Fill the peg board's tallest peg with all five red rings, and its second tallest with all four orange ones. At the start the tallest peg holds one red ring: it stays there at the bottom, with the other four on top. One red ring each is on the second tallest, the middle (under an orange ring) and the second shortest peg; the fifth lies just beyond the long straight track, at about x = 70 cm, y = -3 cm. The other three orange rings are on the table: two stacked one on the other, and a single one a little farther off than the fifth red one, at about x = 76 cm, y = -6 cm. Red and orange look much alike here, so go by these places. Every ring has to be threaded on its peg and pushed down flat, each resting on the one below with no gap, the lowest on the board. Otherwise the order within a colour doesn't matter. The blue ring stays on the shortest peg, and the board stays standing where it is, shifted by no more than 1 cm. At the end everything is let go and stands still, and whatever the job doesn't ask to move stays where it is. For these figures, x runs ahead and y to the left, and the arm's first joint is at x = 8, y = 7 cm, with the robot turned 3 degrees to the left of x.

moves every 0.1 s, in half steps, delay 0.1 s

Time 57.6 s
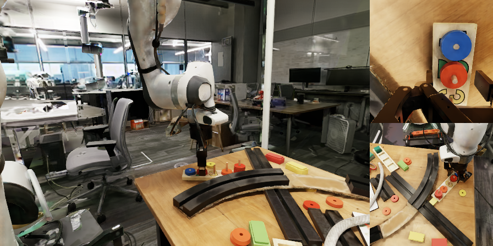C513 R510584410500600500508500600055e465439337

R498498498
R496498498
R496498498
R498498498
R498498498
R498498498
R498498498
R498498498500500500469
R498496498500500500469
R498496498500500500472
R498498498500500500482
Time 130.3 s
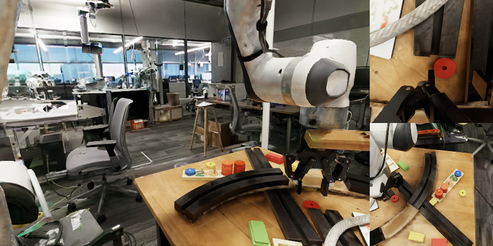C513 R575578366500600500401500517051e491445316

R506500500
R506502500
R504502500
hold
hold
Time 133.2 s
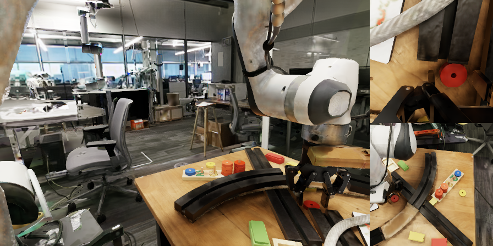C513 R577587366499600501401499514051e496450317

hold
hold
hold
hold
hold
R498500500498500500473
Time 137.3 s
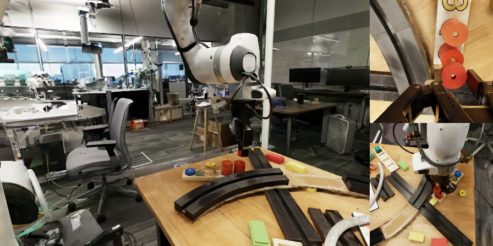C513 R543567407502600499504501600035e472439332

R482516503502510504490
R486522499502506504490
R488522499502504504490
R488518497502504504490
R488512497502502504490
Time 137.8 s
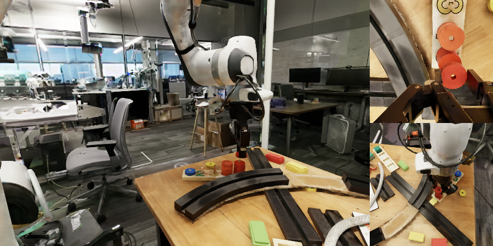C513 R542569407502600499507501600035e472440333

R488508499
R488506499
R488506499
R488504499
R492504496
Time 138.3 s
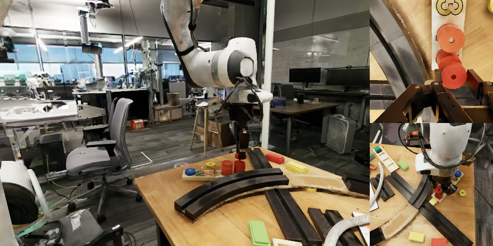C513 R541570408501600499509501600035e473440334

R494502498
R498498498
hold
R500496498
R500496498
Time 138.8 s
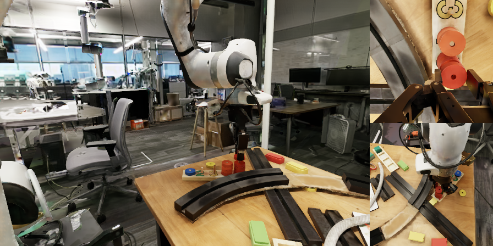C513 R541570407500600500508500600035e472440334

hold
hold
hold
hold
hold
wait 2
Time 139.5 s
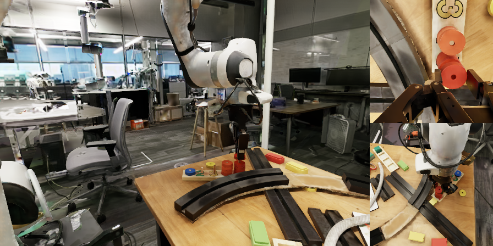C513 R540570407500600500508500600035e472440334

R500502500
R502502502
R502502502
R502504502
R502504502
R502504502
R502506502
R502506502
R502506502
R502506502
R502508502
R502508502
R502506504
R504504504
R504502504
R504502504
R504502504
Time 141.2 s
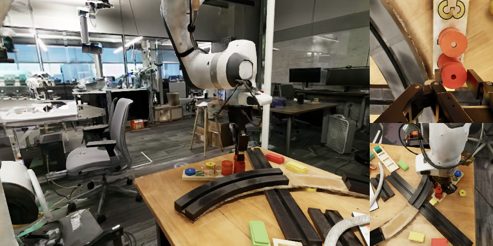C513 R540571407500600500508500600035e473440334

R504504504
R502506504
R502508504
R502506504
R502504504
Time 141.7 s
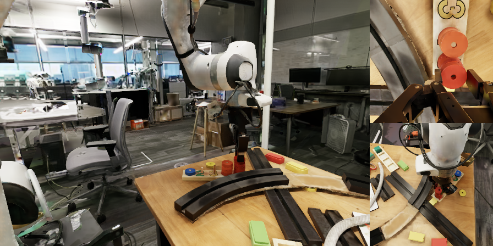C513 R541572407500600500508500600035e473441334

R502502504
R502500504
R502500504
hold
hold
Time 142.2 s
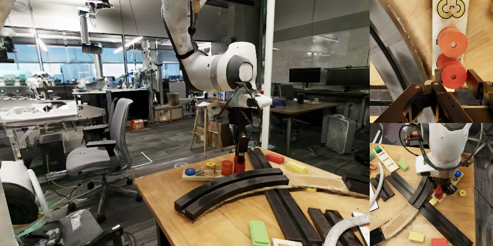C513 R541572407500600500508500600035e473441334

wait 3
R500504500
R502510502
R502510502
R500510500
R500506500
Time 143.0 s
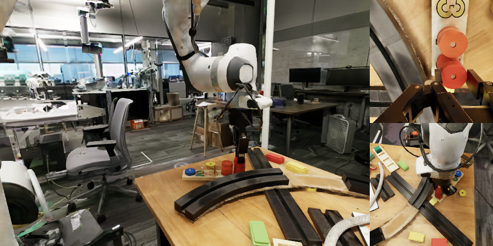C513 R541573408500600499508501600035e474442335

hold
hold
R500500500502500500520
R500500500502500500520
R500500498502500500520
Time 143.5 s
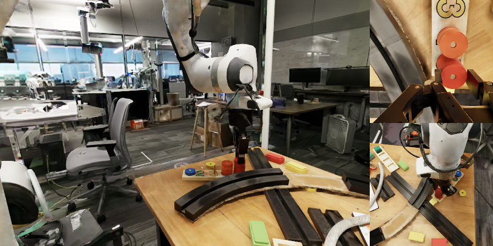C513 R541574408500600500508500600039e474442335

R498500498500500500511
R496498496
R496498498
R496498498
R496498498
R498498496
R498498496
R498498496
R498498496
R498498496
R498498496
R498496498
R498496498
R498496498
R498478496
R496458494
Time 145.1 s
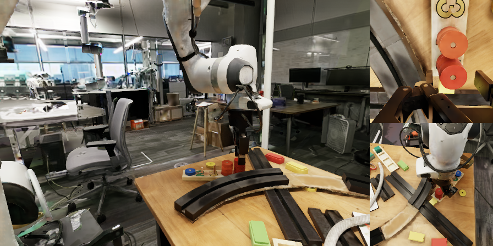C513 R541574408500600500508500600055e473441334

R491436488500500500506
R483422481498500502506
R472402467498500502520
R464390458498500502515
R464402458498500500519
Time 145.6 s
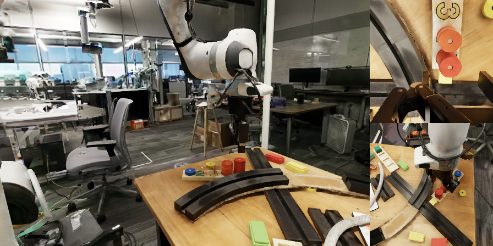C513 R540562406500600501508499600068e470437330

R468418460498500500510
R479452471496500500506
R487480479
R493498488
R500506492
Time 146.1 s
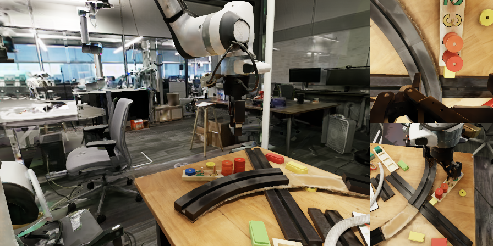C513 R535549402500600502509498600082e463430321

R502504496
R504502498
hold
hold
hold
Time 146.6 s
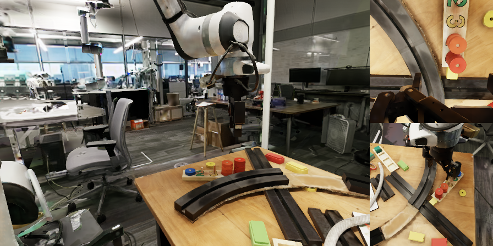C513 R535550401500600500508500600082e463430321

R504500504
R504500504
R504500504
R502500504
R502500504
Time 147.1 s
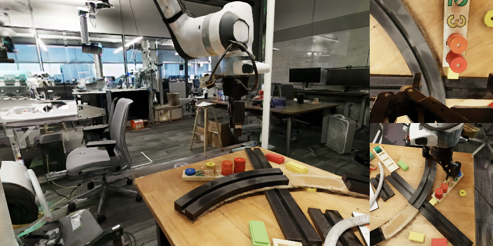C513 R535549401500600500508500600082e463430321

R502502502
R504502502
hold
hold
hold
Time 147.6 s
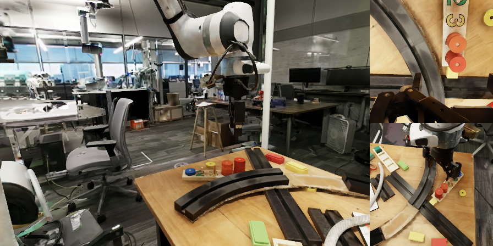C513 R535550401500600500509500600082e463430322

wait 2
R491506482500492500492
R484514465500486500492
R473526439502476500476
R464532420502468500482
R462528412504468500485
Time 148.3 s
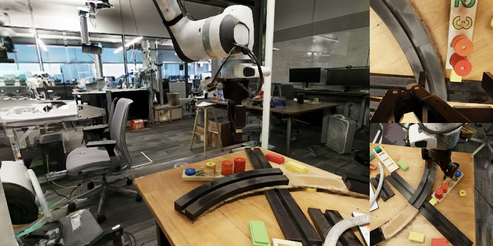C513 R534553398499600498502502600066e463430321

R457524406506466498476
R455522404506464498482
R453522404508464498485
R453524402508462498475
R453524402508462498481
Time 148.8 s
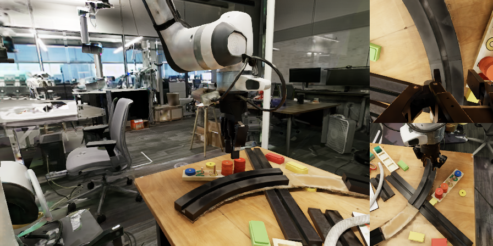C513 R528560383499600497482503598036e460427315

R453524404508464498484
R451526406508464498479
R451528408508464498486
R458522424508470498488
R465532440508478496494
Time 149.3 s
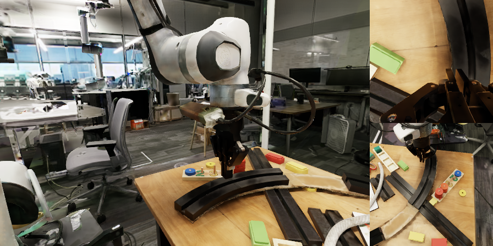C513 R521567365498600497459502591004e456424310

R470540453508484496500
R474550467508488496500
R481554475506492498500
R487552483506496498500
R494546490
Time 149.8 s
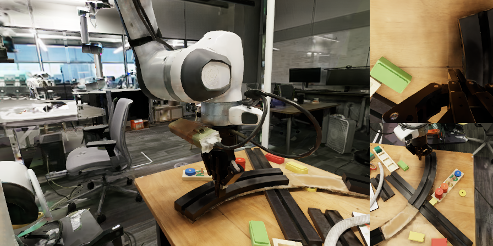C513 R517576360499600498452502588000e457425310

R498540492
R498528496
R498522496
R500518498
R500518498506500498500
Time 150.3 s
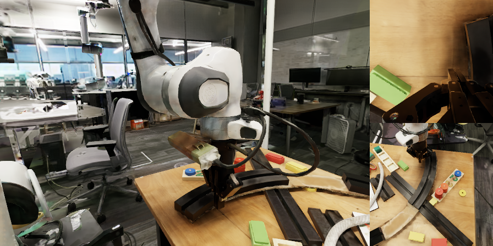C513 R516581359499600497452502588000e461427314

R500518500
R498520500
R498518500
R498514500
R500508502
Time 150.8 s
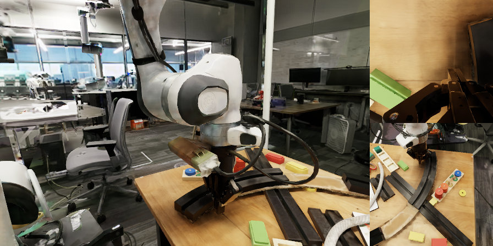C513 R516584358499600497452502588000e463428316

R500504502
R500500504506500498500
R500500504506500498500
R500500504506500498500
hold
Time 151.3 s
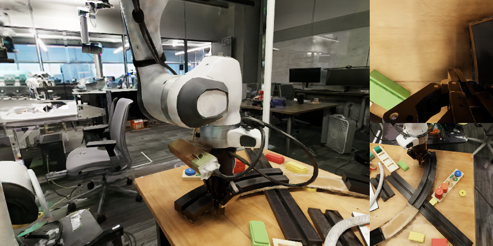C513 R517585359500600498453501588000e463428316

R498500496
R496500494
R496500496
R496498498
R498496500
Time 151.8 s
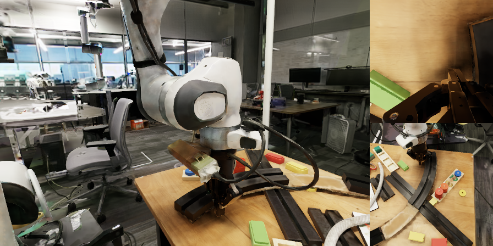C513 R517585359500600500452500588000e464428316

R498496500
R500496500
R494496508
R487496517
R485496523
R483496525
R485496523
R489496521
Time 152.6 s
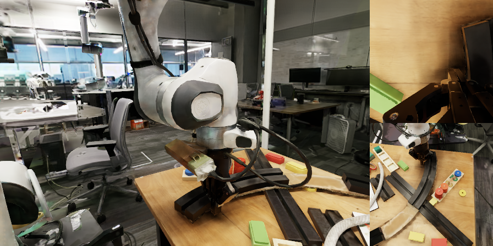C513 R514585361500600500451500587000e463428317

R491496518
R493496518
R493496520
R493496520
R495496522
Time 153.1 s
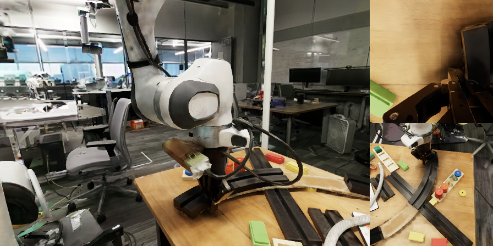C513 R513585363500600500451500587000e463428317

R495496522
R499496518
R501496516
R503496512
R503496512
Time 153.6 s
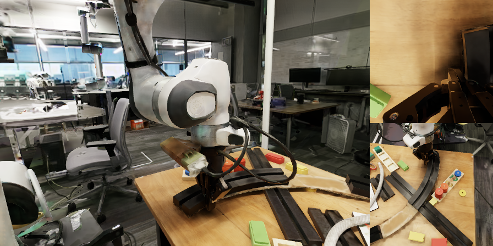C513 R512585364500600500451500587000e462428318

R503496512
R503496512
R502498508
R502500504
hold
R502502496
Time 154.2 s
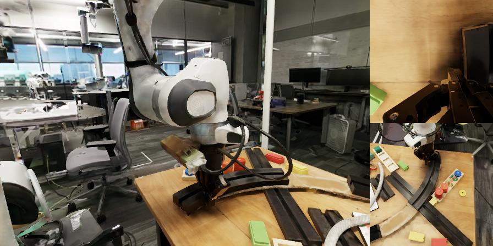C513 R512585366501600501453499588000e462428318

R502502494
R502502494
R502502496
hold
hold
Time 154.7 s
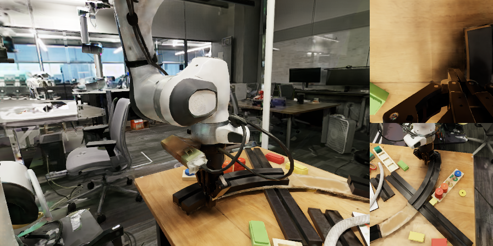C513 R512585366500600500453500588000e462428318

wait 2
R504496492
R509490484
R511474479
R511458477
R507432480502496500514
R503410482502496500505
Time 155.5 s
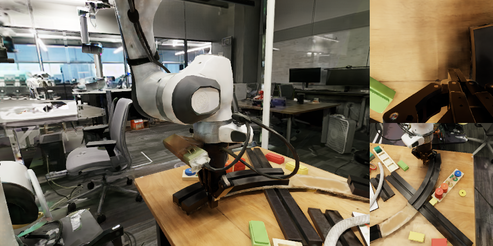C513 R514583364500600499453501589001e461427316

R497388482502496500534
R493374480502498500526
R491368478504498498540
R489368479504500498540
R489392479504500498540
